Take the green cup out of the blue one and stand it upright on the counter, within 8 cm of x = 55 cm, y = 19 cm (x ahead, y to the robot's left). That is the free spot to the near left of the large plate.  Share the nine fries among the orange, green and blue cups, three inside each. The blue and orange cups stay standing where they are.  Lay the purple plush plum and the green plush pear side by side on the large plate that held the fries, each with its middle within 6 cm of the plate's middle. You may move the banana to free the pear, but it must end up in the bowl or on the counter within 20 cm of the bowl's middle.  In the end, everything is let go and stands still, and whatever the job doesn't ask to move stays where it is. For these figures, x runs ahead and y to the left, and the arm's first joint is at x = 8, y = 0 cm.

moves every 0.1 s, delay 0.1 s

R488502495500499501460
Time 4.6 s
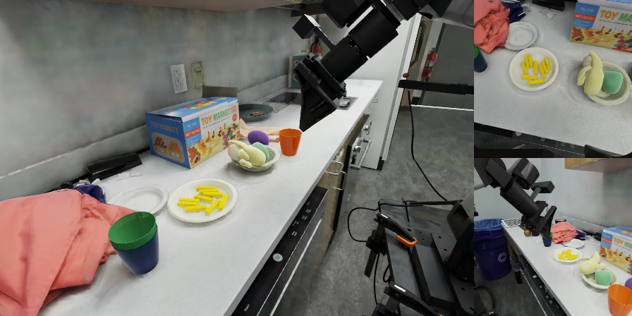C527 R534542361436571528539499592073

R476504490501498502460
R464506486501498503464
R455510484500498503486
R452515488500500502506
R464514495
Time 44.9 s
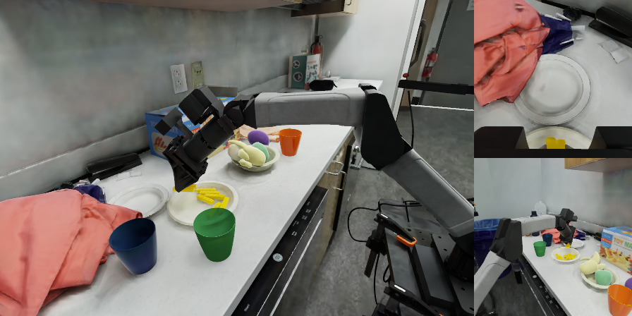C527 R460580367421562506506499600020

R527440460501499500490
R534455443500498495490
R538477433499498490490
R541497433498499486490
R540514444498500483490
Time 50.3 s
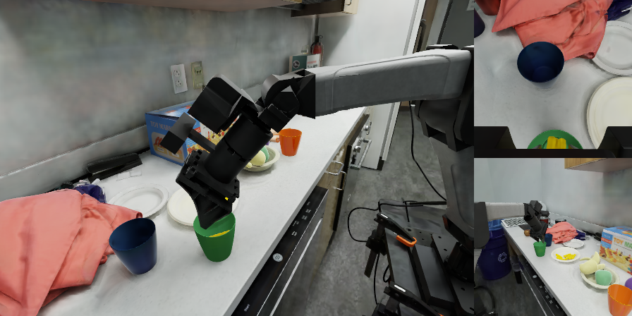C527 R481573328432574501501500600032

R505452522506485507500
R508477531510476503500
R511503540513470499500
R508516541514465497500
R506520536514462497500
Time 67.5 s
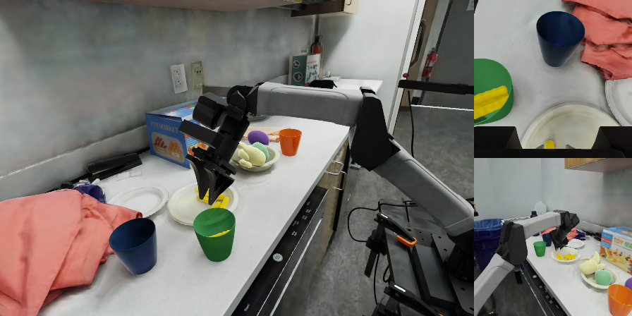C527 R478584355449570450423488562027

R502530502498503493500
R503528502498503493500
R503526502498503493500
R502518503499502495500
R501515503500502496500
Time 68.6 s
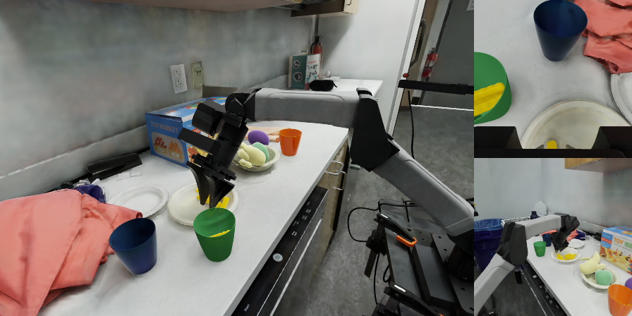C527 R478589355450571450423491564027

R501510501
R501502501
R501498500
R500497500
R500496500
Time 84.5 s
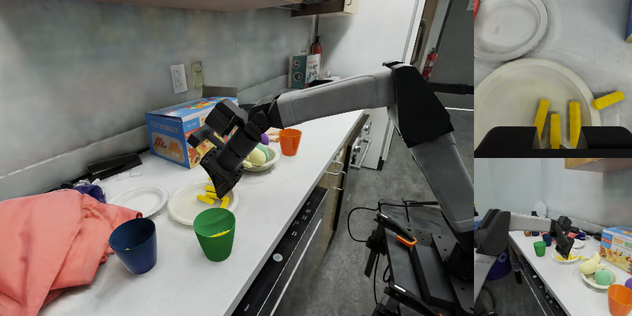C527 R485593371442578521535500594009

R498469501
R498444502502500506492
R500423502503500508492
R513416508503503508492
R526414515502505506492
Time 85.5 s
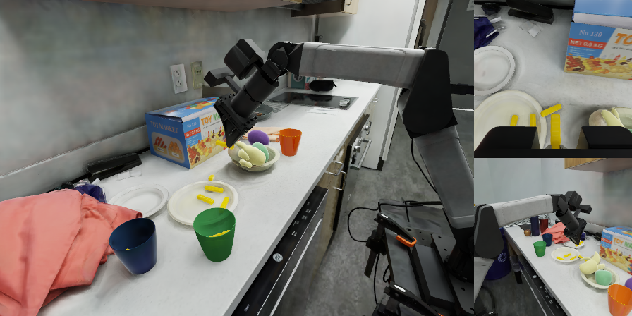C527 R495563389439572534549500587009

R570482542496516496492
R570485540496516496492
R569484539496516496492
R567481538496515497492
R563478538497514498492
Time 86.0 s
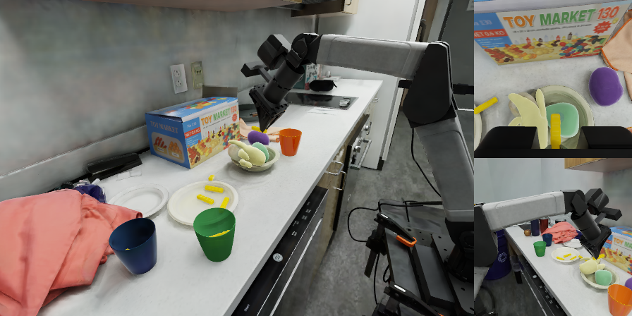C527 R520563413454577544570500572009

R555480535498513498492
R548492531496511496492
R540506522493508494492
R535513516491506493492
R526515504491503493492
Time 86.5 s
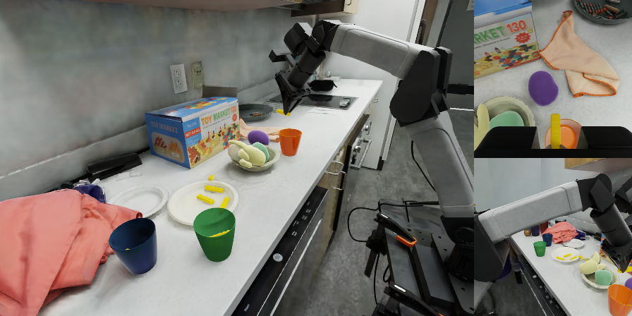C527 R540558432464577553583500555009

R518513496492500494492
R512507489494499496492
R508500490496498497492
R505497490498498498492
R505496491498498498492
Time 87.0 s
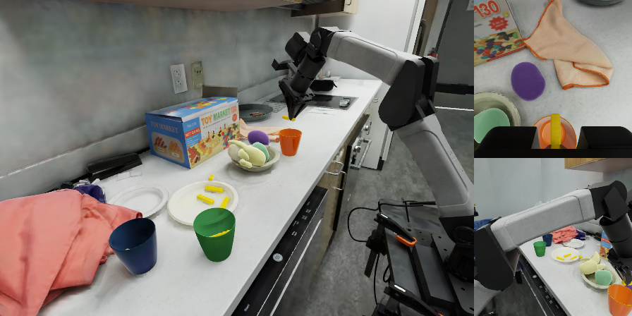C527 R544563434470582549585500553009

R504496492498498499492
R505496492498498499492
R503495493
R502495495
R501494497
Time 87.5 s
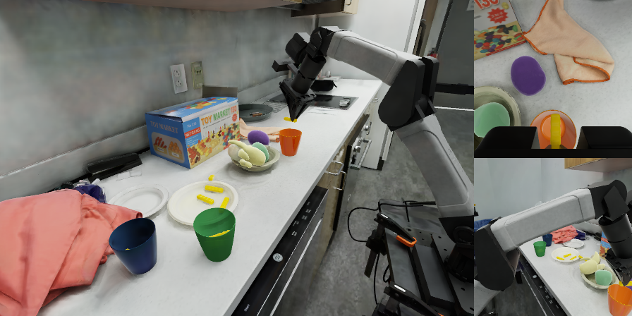C527 R545563432471583547585500553009

R500495499
R500496500
R500496500
hold
hold
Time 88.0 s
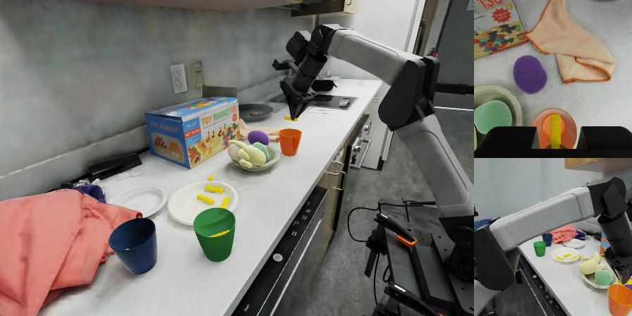C527 R545562432470583546584500554009

hold
R498508501499499499492
R495517500497499498492
R495523501496499497492
R494527501495499496492
R495531503495499496492
R496535503494500496492
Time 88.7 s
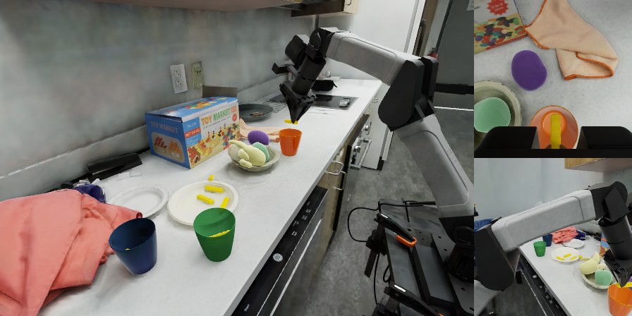C527 R545565431471585544584500555009

R496537503494500496492
R495533505495500497492
R493525506
R492519507
R493516506
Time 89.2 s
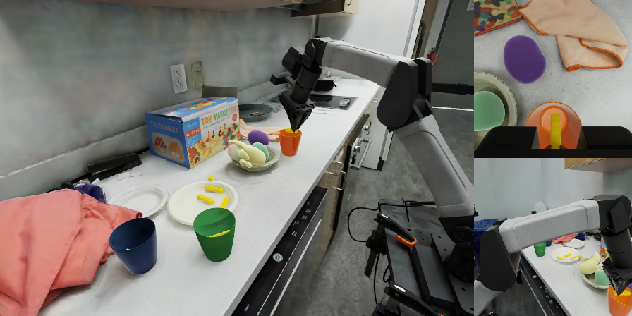C527 R546572430475589538584500555009

R493515506
R493515506500500499514
R493515506500500499514
R495514505499500499513
R496510503
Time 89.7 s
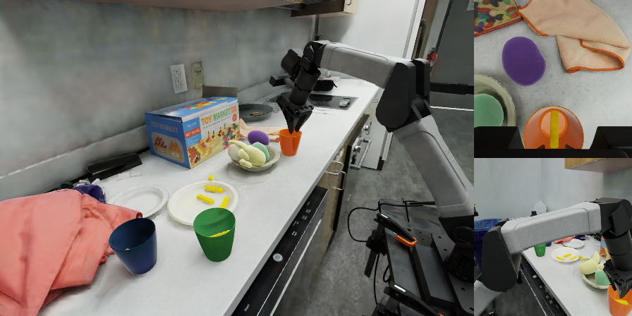C527 R545574431475589538584500555024

R497504501
R498498500
R499494500
R499494500
R500478499504500503500
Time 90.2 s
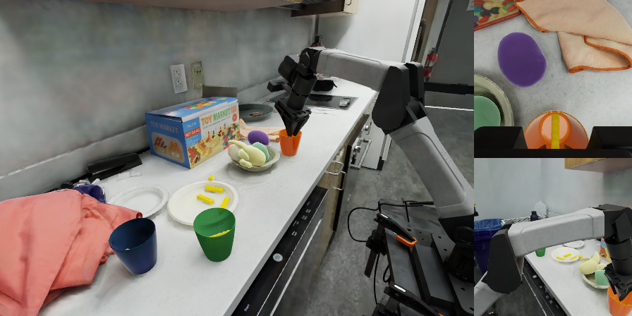C527 R544578432476590537584500555021

R501462499507500504500
R497438497513501509500
R493421492518502513500
R475436474515506515519
R455448463513509518519
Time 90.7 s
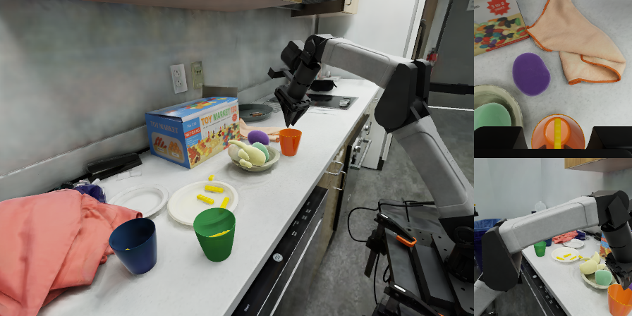C527 R542566432469584545583501555026

R439465458511513519510
R431478461509515520500
R434486466507519520500
R440485470507521520500
R442479472507523521500
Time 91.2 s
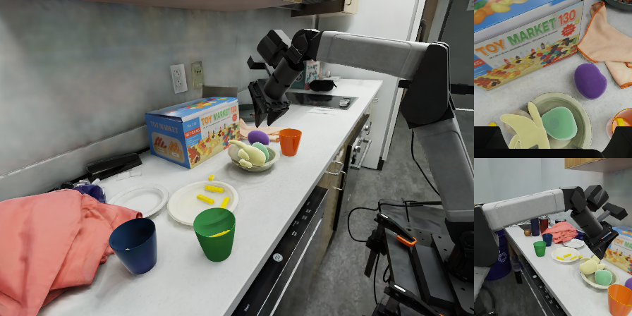C527 R515560411459573555586511550041

R442478472508523522500
R441484471507522521500
R438491473506522520500
R443512478504521514500
R450528482502520508500
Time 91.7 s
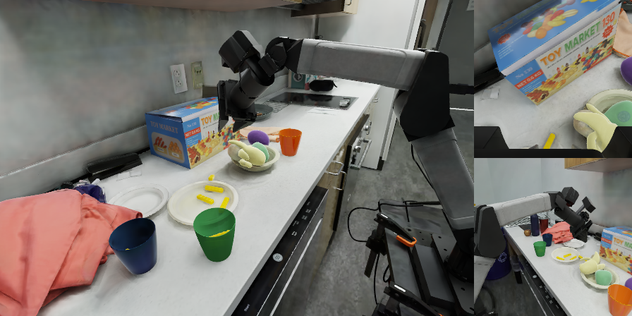C527 R488557394455558567589528536041

R471543492500517499500
R489551501498514493500
R508550506497511488500
R515544509497508487500
R515531508498506489500
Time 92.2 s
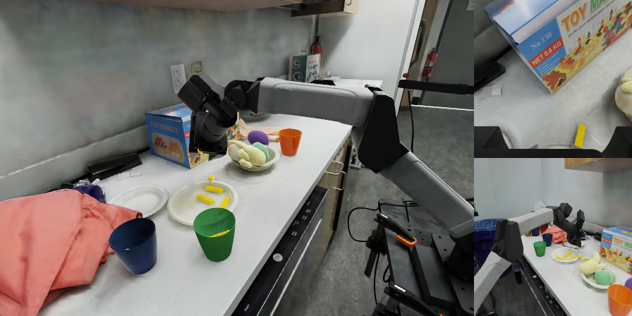C527 R473574387463559571593527525041

R513522507499505491500
R511512507500504494500
R511507507500504495500
R511504507500504496500
R511504507500504496500
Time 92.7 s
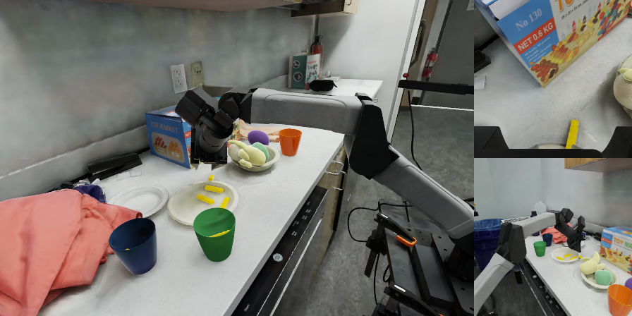C527 R474580387468562571595522524041

R511505507500504496500
R511506506500504496500
R510506506500503496500
R508504505500502497500
R505502504
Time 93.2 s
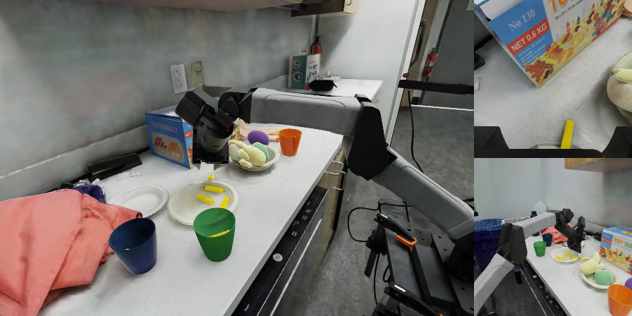C527 R476581388471563572596519521041

R501501502
hold
R498500498
R498499498
R498498498
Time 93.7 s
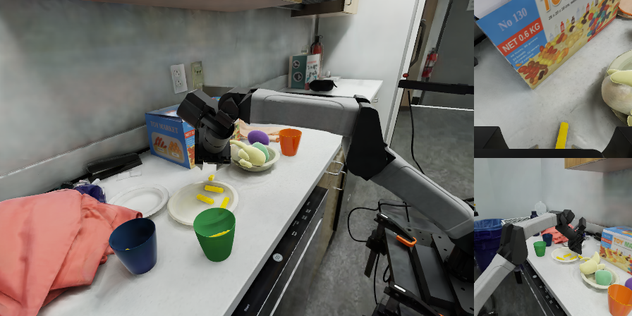C527 R477582389473564572596518520041

R499498499
R499498499
R499498499
R499498500
R499498500
R499498500
R499498499
R499498500
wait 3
R499505509500501501500
R498510516
R498511516
R498518517500501500500
R498523513
R497521507
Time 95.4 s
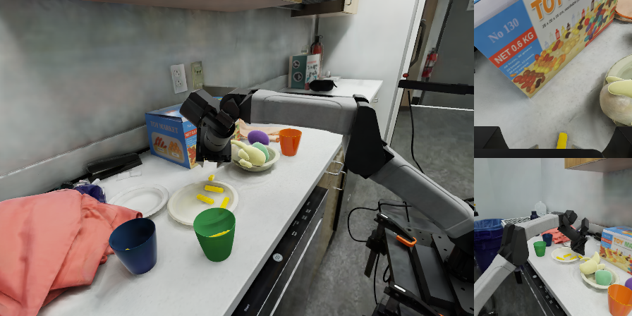C527 R477583394474562574596520518041

R496519504499499498500
R495515502
R495515503
R496515503
R497518502499498498500
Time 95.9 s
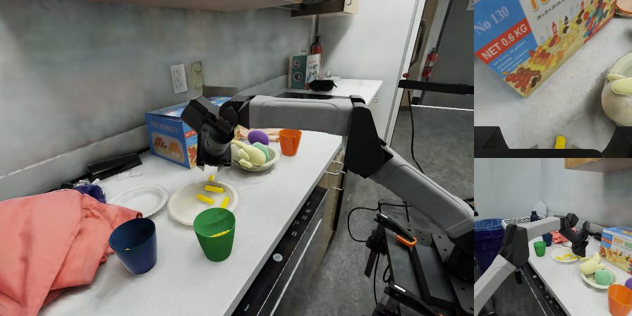C527 R477586395474562574597520517041

R499520501498498497500
R499519501498498497500
R499518501498498497500
R499517501498498497500
R499517501498498497500
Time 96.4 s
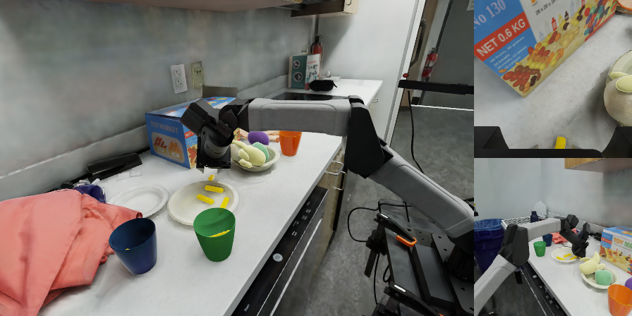C527 R477588395475563574597519517041

R499517501498498497500
R499517500498498497500
R499517500498498497500
R499515500499498497500
R500511500
R500505500
hold
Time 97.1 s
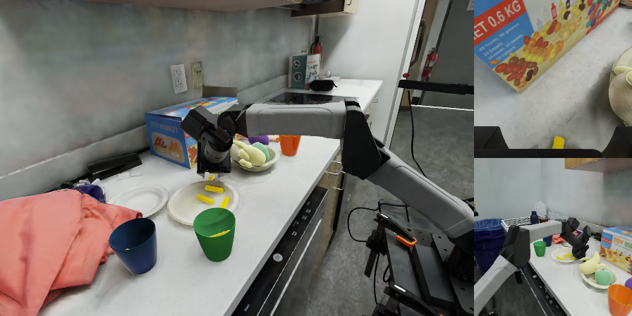C527 R477593396476564572597516518041

R499498500
R499498500
hold
hold
R501498500
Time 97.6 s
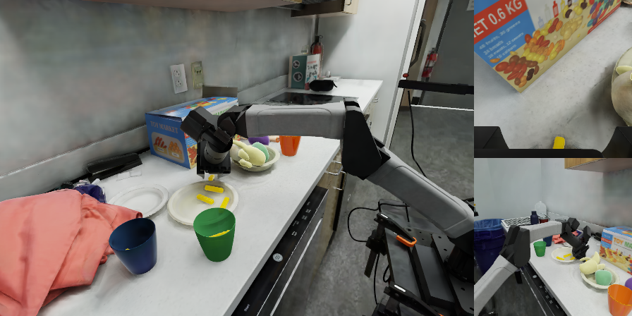C527 R477593396475564572597517519041

hold
hold
hold
hold
R500498500
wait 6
R500498500500501500475
R500498500500500500475
R500498500500500500487
R501500500500500500505
hold
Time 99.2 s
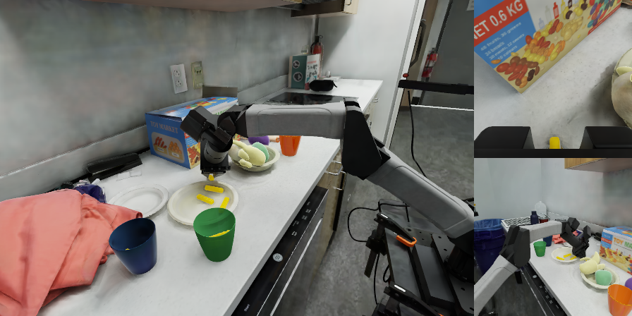C527 R477592396475564573597517519015

hold
hold
R501500500500500500485
R501500500500500500485
R501500500500500500491
R501500500500500500491
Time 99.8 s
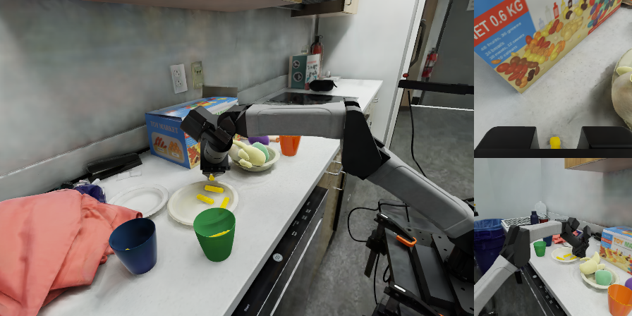C527 R477592396475564573597517519010

R501500499499500499491
R501485499500500502491
R499469499501500505491
R498444497503499511491
R496419496506499516491
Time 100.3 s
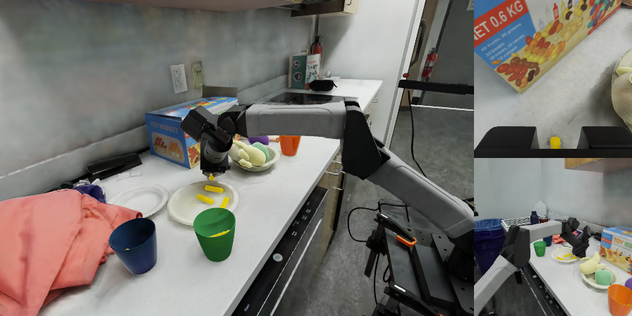C527 R477592396475564573597517519010

R491405482508491519491
R486398469510484520491
R479415452511475516491
R469437438512468512491
R464464431512463506491
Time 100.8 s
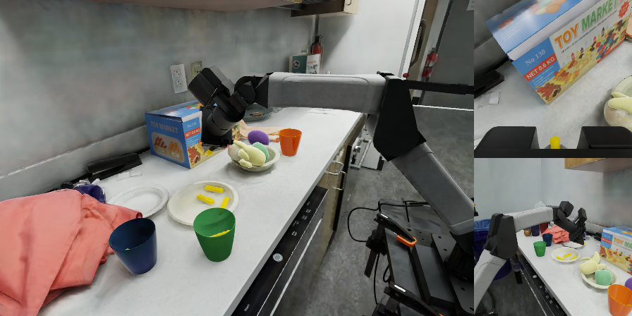C527 R476567389457553573590528532010

R464481431511462502491
R466484434511462500491
R469478436512462501491
R471470435512462503491
R472469432512462503491
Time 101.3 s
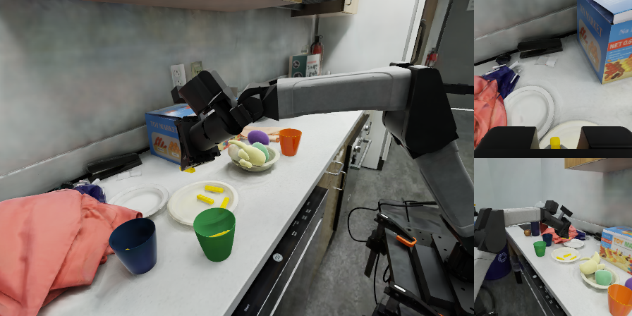C527 R465568364431551552568519571010

R473470430512462503491
R474471430511461502491
R473471432511462503491
R472479434511463501491
R478501441510467496491
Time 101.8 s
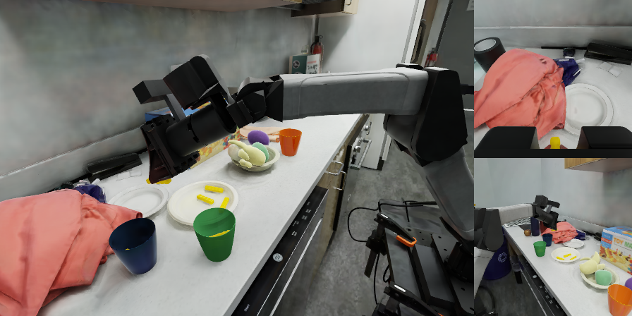C527 R455558340413544523530510595010

R484520446509471491491
R493533460507478488491
R499534472505484488491
R503525483503490491491
R502514489502494494491
